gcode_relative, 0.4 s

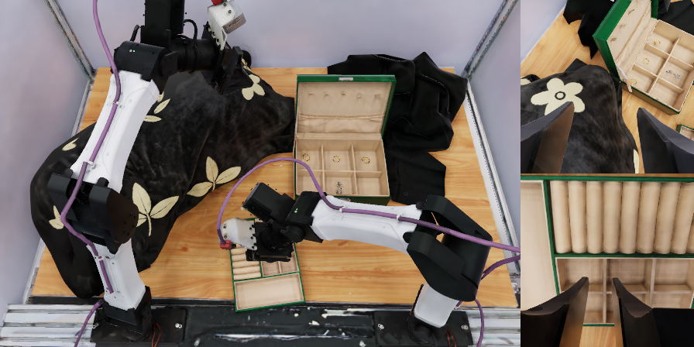R 150 24 47, -7 46 -89, 99 15 0, 25. L 444 73 330, 40 -81 -42, -89 -45 1, 61. Camera -147 11 952, 49 3 -87, 1 -100 -3

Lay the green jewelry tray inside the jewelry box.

T1 G91 G1 X0.0 Y-1.2 Z-16.1 A0.0 B0.0 C0.0 S26.0
T2 G91 G1 X0.0 Y0.0 Z0.0 A0.0 B0.0 C0.0 S60.5
